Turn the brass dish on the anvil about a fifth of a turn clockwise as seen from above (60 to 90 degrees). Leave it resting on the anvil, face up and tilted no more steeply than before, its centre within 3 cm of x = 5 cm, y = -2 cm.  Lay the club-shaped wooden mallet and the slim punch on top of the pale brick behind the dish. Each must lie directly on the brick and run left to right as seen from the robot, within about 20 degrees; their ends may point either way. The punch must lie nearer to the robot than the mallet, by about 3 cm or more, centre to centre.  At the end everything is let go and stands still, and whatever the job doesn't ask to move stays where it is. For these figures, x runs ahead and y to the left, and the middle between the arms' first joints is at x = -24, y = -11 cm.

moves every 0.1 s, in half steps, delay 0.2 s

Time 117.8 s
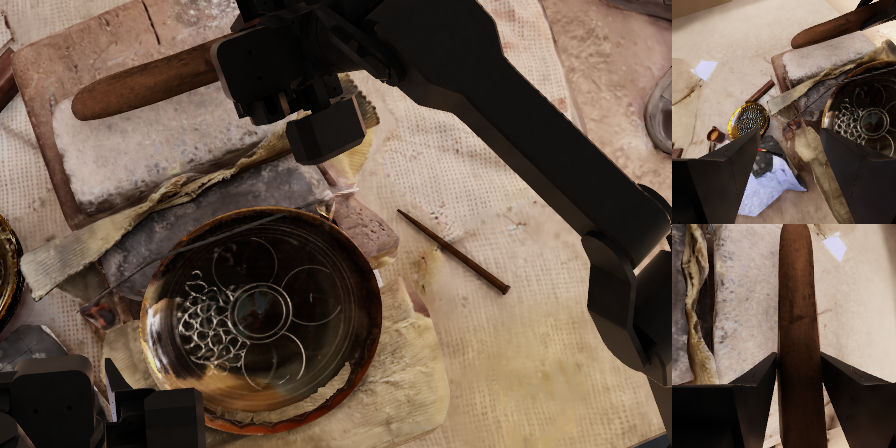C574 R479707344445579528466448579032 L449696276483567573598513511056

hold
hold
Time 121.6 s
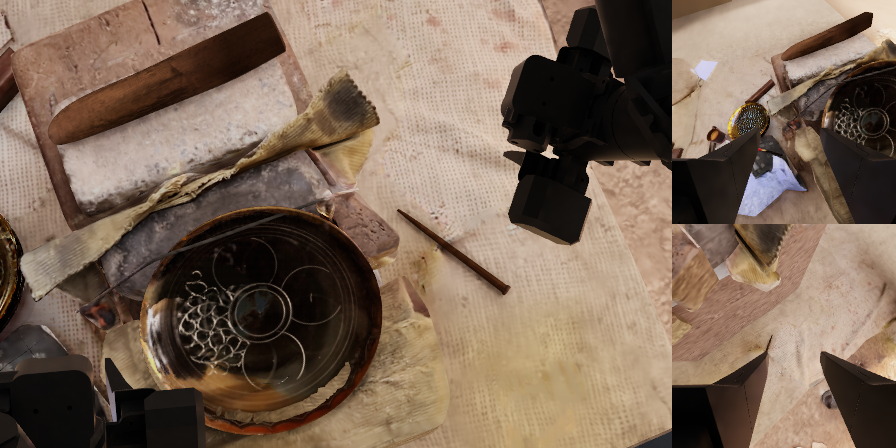C574 R542722329457586530539488591047 L449696276483567573598513511056

R518624476489520509500
R500626479492516507500
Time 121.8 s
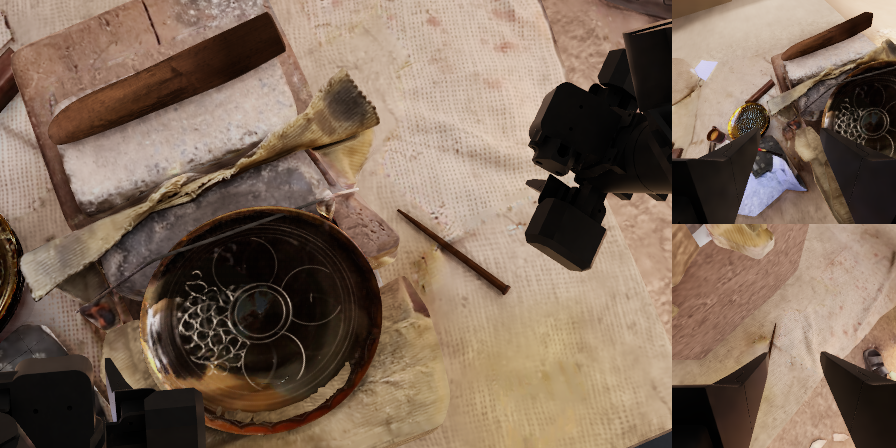C574 R546734326458586529549495587047 L449696276483567573598513511056

R486628480494512506500
R486626483497512506500
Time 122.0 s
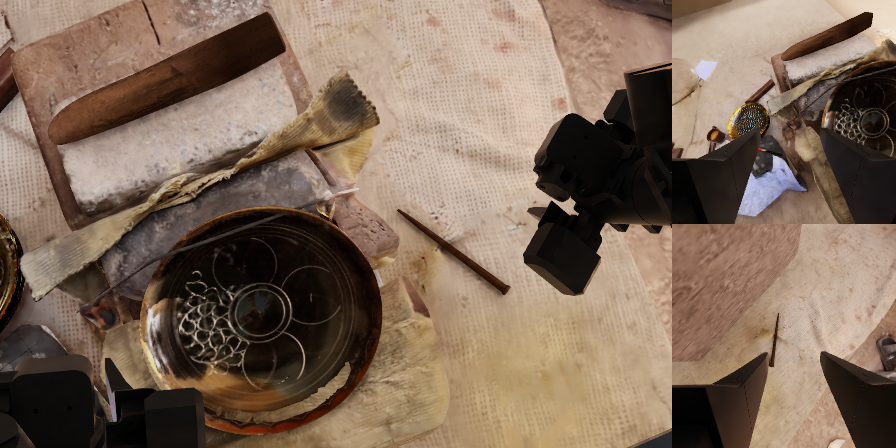C574 R547747323458586528554499584047 L449696276483567573598513511056

R484624484497510506500
R484622484497510506500
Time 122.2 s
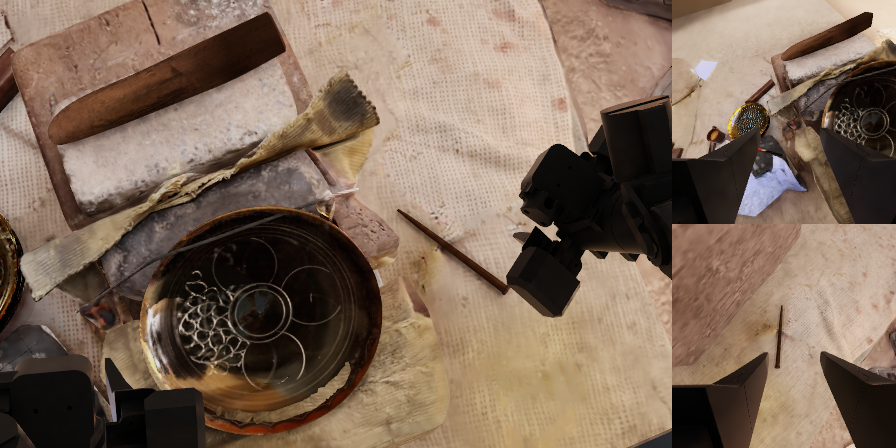C574 R545760321458586528557501582047 L449696276483567573598513511056

R489592488497508506500
R491564492498506504500
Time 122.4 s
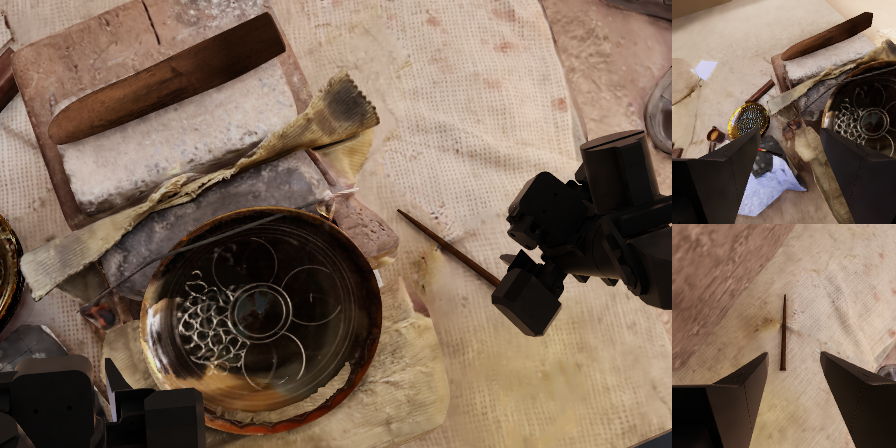C574 R544772319457586528560504580047 L449696276483567573598513511056

R493528500
R498508501
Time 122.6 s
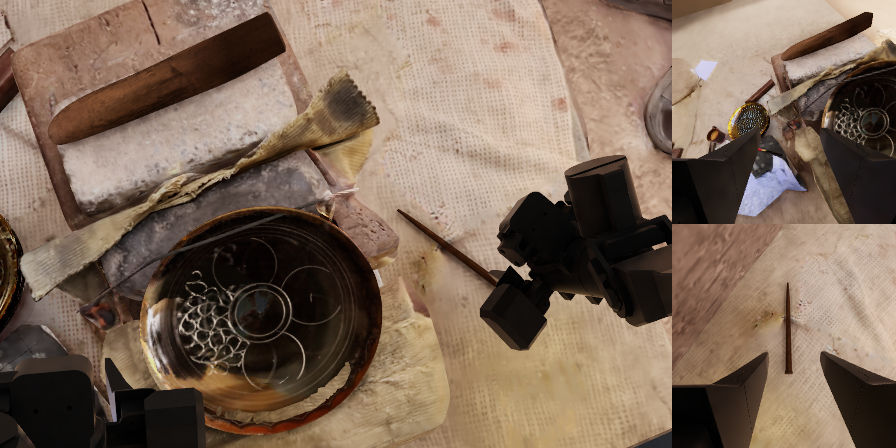C574 R543779318457586528562506578047 L449696276483567573598513511056

R499498503
hold
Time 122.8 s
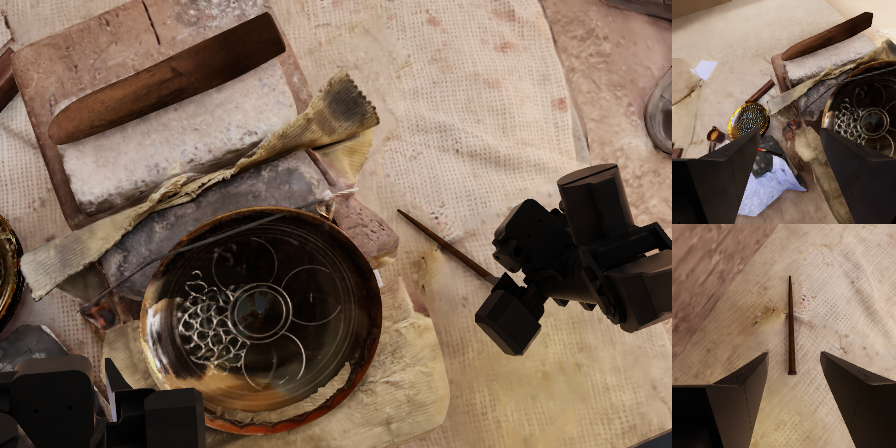C574 R543780317457586528562506578047 L449696276483567573598513511056

R499496503
R499496503
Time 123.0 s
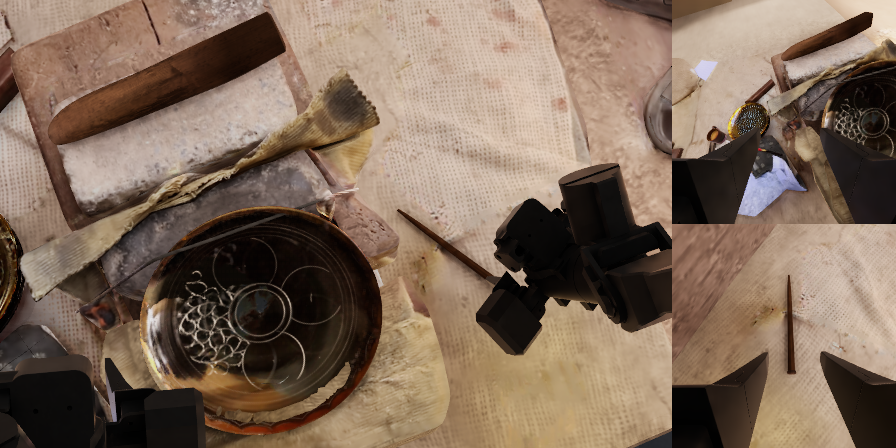C574 R543780317457586528562506578047 L449696276483567573598513511056

R499496503
hold
hold
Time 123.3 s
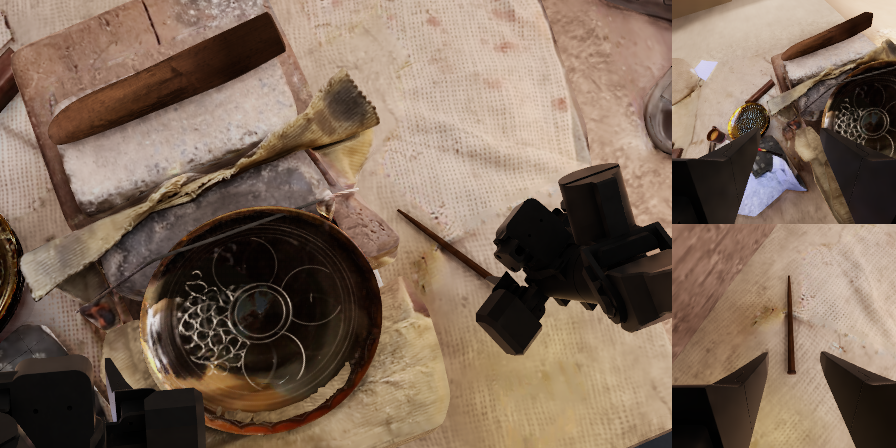C574 R543780317457585529562506578047 L449696276483567573598513511056

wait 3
R496530498499500503485
R495558496500498504485
R496564498500498504490
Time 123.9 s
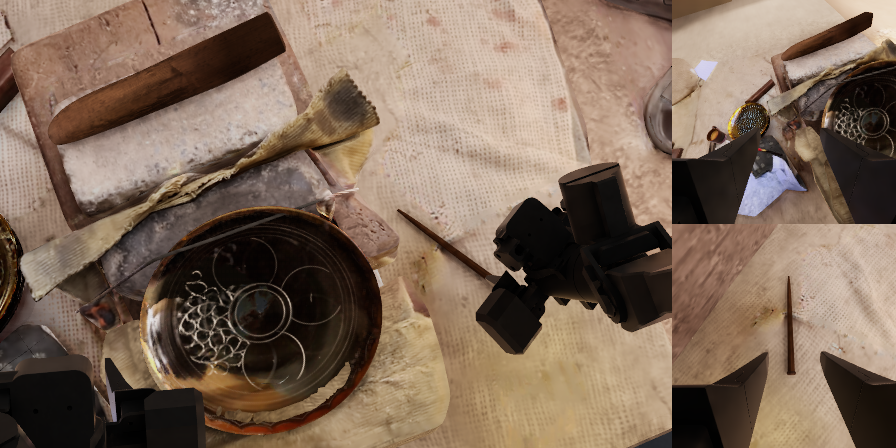C574 R543782317456585528562506578036 L449696276483567573598513511056

R496558498500498504500
R497540502
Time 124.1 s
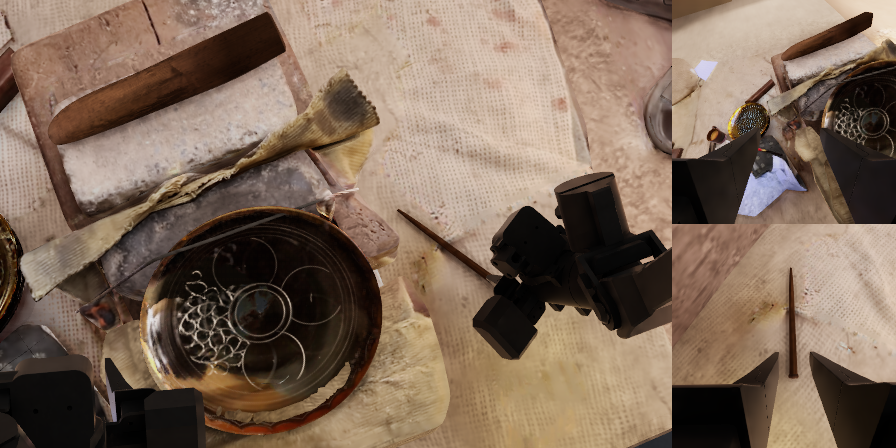C574 R542789317454584528561507579029 L449696276483567573598513511056

R498526501
R499514503
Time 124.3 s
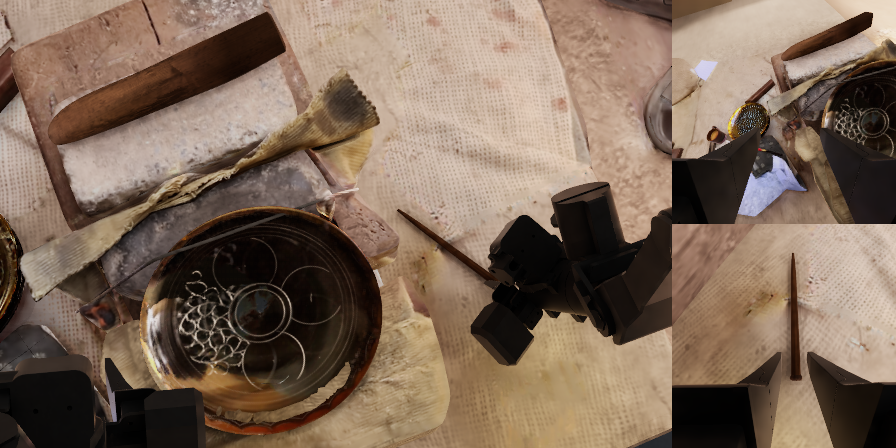C574 R542793317453584528561508579027 L449696276483567573598513511056

R501510502
R501508502
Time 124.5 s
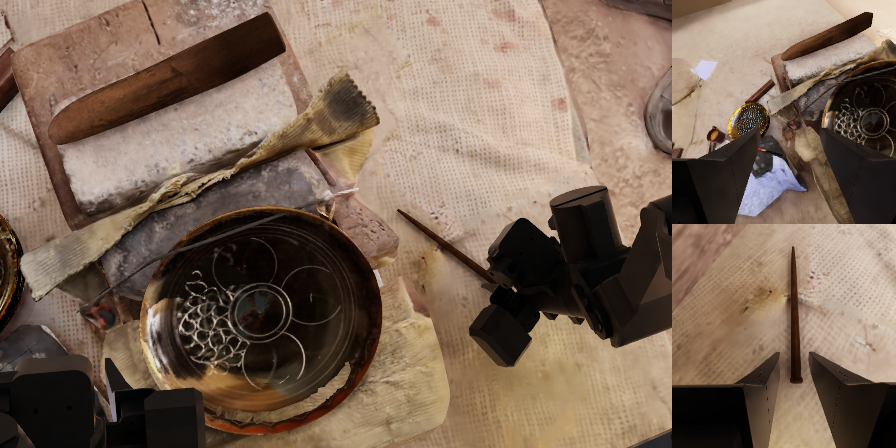C574 R542795317453584528561508579026 L449696276483567573598513511056

R501508502
R499504503
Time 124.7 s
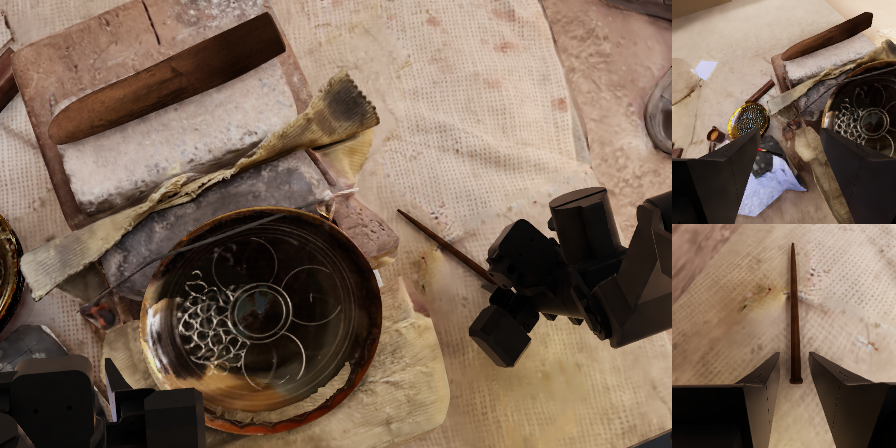C574 R542796317453584528561508579026 L449696276483567573598513511056

hold
hold
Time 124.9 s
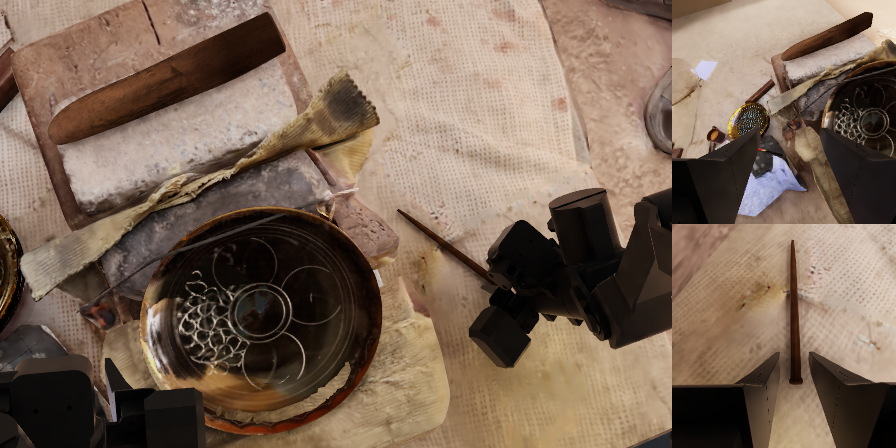C574 R542796317453584528561508579026 L449696276483567573598513511056

hold
hold
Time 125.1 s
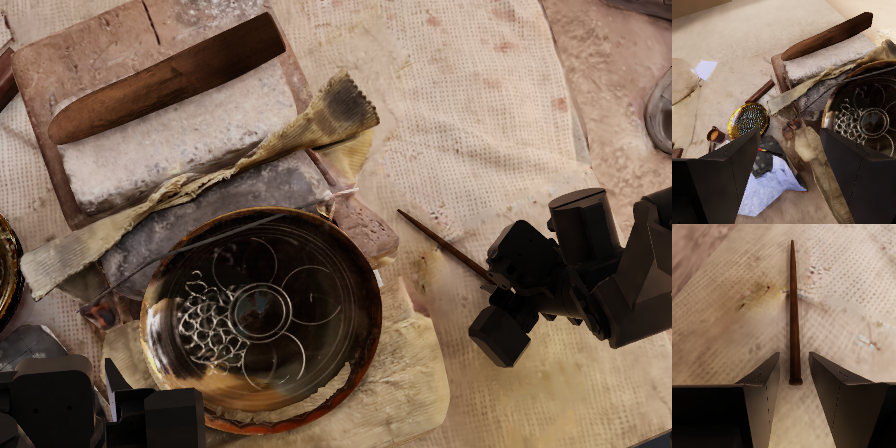C574 R542796317453584528561508579026 L449696276483567573598513511056

hold
R500500500500500500474
R500500500500500500474
R500498500500500500490
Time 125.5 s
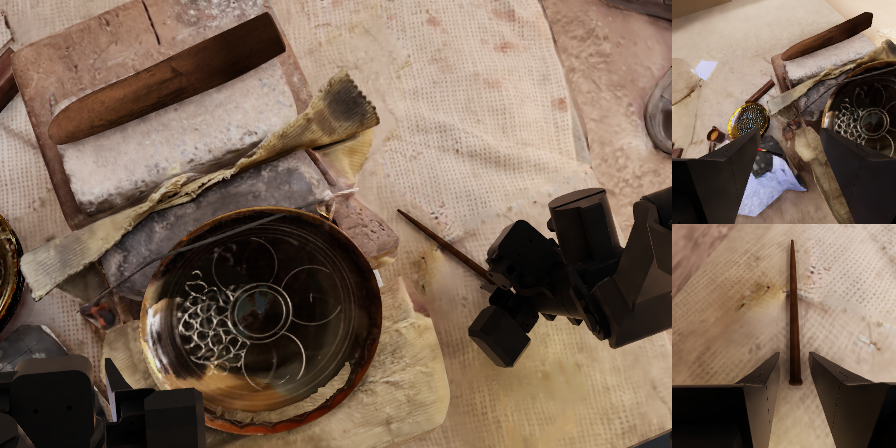C574 R542796317453584528561508579010 L449696276483567573598513511056

R500498500500500500493
R500500500500500500493
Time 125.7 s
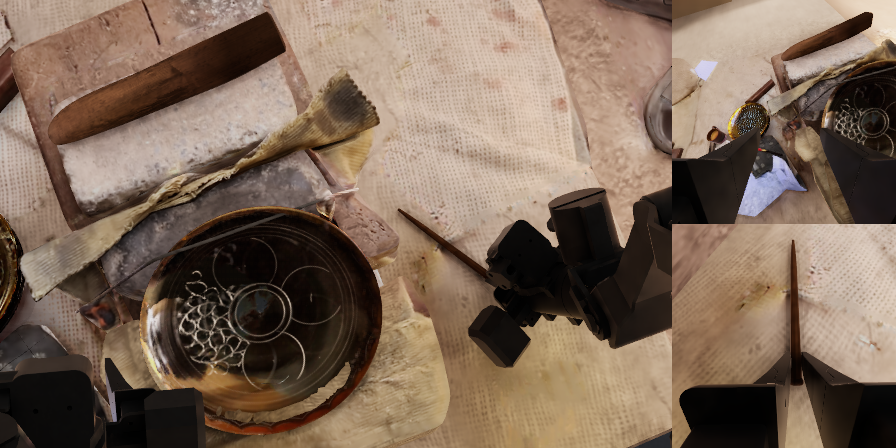C574 R542796317453584528561508579007 L449696276483567573598513511056

R500500500500500500493
R500468500
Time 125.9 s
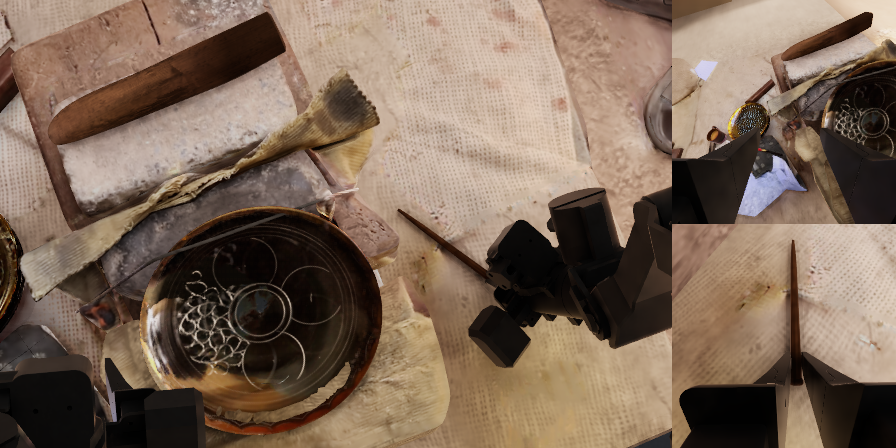C574 R542796317453584528561508579007 L449696276483567573598513511056

R502438499
R505410501501500497493
R509396504504498495493
